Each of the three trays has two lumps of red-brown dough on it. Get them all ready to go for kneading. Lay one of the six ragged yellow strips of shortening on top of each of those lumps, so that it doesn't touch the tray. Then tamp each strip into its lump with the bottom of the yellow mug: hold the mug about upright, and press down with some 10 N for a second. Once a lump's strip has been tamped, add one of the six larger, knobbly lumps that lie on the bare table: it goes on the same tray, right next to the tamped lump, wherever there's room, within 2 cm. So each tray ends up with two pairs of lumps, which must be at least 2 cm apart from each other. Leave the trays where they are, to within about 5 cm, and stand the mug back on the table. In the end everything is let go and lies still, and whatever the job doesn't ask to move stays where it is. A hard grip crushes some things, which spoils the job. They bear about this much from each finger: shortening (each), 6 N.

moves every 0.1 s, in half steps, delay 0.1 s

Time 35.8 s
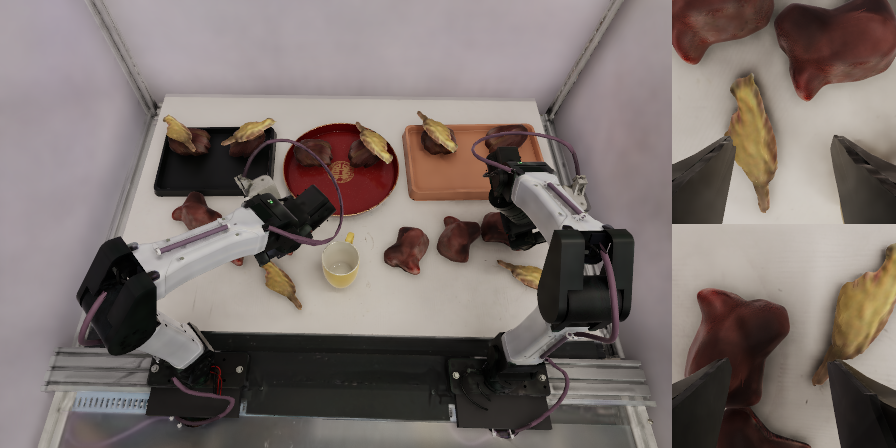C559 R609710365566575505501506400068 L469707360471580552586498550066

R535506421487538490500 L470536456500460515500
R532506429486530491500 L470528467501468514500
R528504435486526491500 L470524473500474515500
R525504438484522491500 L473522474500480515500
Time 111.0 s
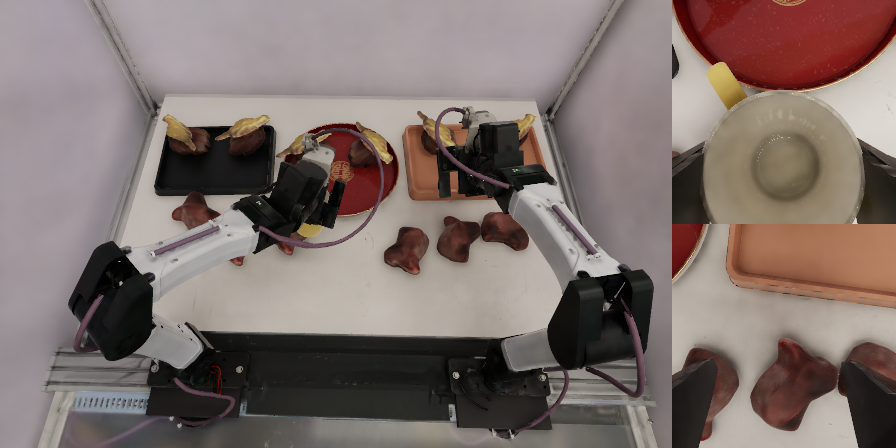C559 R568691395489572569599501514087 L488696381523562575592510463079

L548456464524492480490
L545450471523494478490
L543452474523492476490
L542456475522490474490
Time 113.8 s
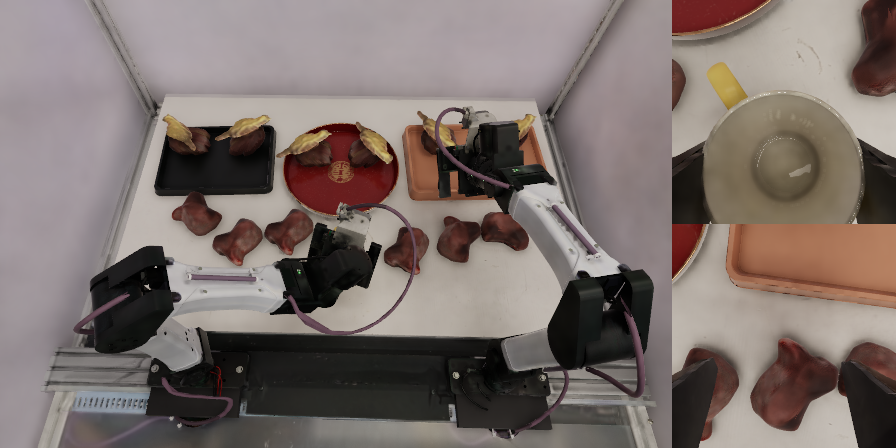C559 R568691395489572569599501514087 L506708356530553579592508461079

L508482503
L507484501
L505486502
L503488501
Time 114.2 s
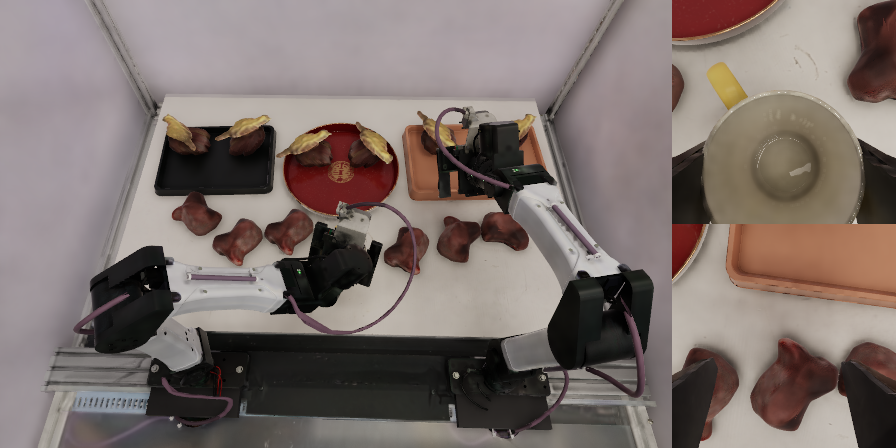C559 R568691395489572569599501514087 L507706357531552580592506461079

L500492500
hold
hold
L500506500
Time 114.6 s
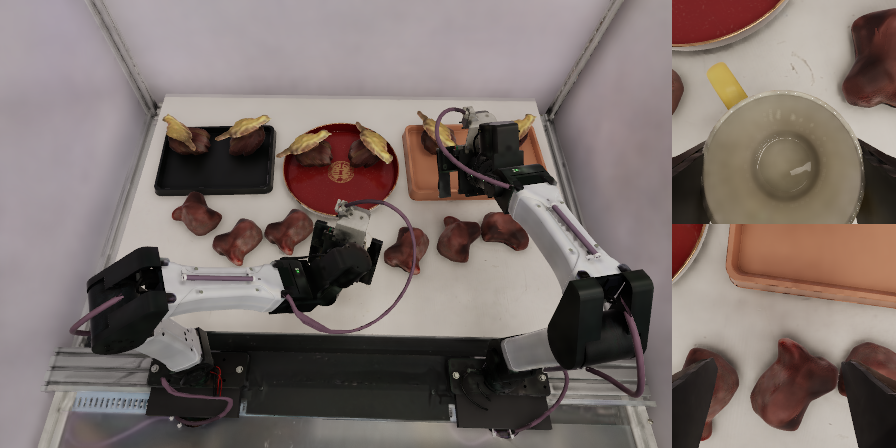C559 R568691395489572569599501514087 L508705357532550580592504461079

L500504500
L500504500
L501506497
L501504497
L501504497
L500504500
L500504500
L503512501
L503520501500500504490
L505528502
L505536502
L501538504
L499538503499500503490
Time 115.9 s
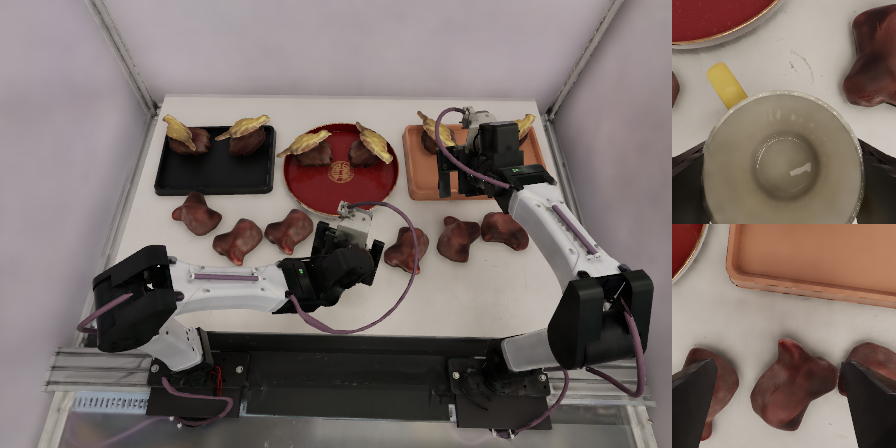C559 R568691395489572569599501514087 L509707357531551580592505461079

L496540500
L490548497
L487556494497502508490
L484560493497502508490
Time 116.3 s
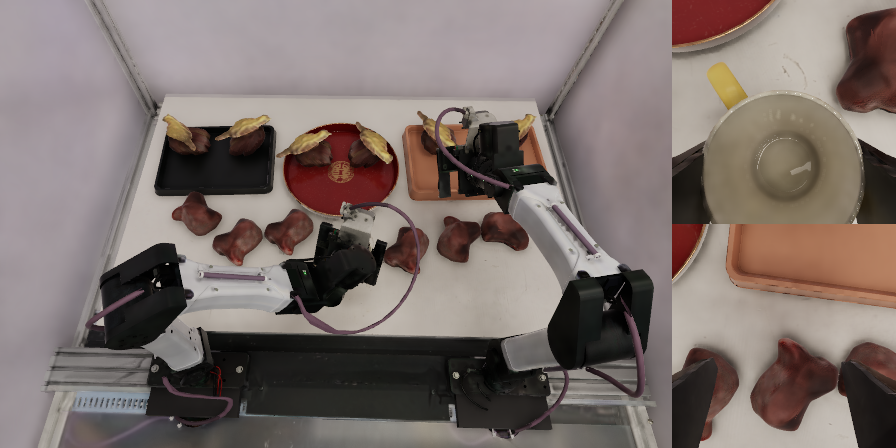C559 R568691395489572569599501514087 L510708358532550581592503461079

L486550493497502508490
L487540494498502505490
L489532494
L487530494
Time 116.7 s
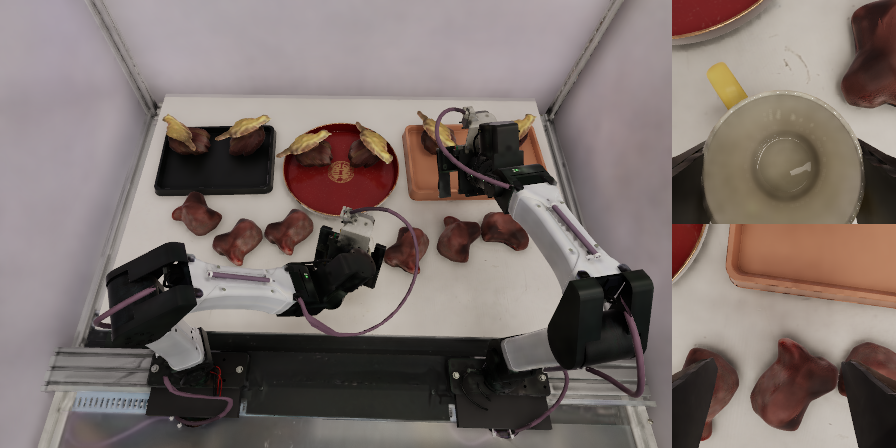C559 R568691395489572569599501514087 L510711358532550581592504461079

L484532493497502508514
L484534493497502508507
L484532493497500508507
L486528493497500508500
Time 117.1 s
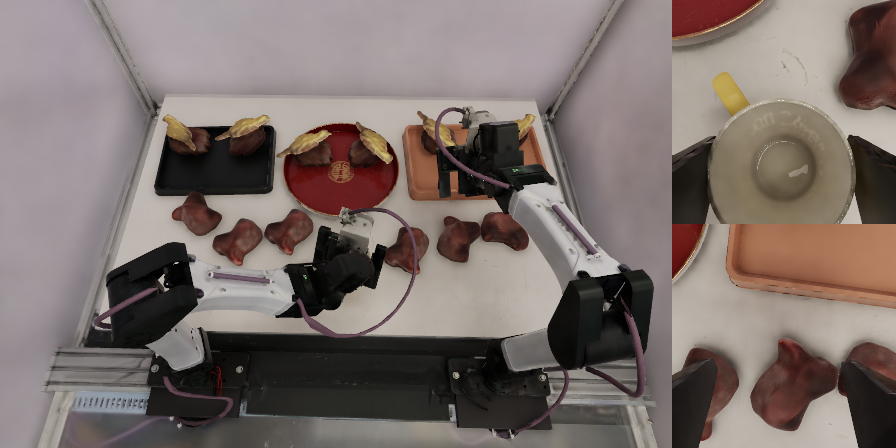C559 R568691395489572569599501514087 L511711358533549581592503461085

L481516486496500510500
L481498480496500510500
L478468466497500508500
L473440455498500505500
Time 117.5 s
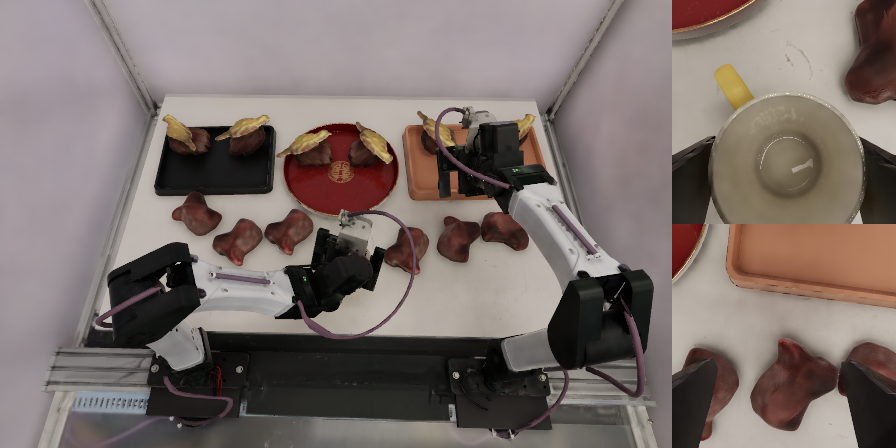C559 R568691395489572569599501514087 L509713357532550580592505461085

R486500491500494500500 L470420452497498503500
R473500481500488500500 L468410459495496504500
R448502463497480499500 L449428486490496506500
R426502445497472499500 L425450506486498512500
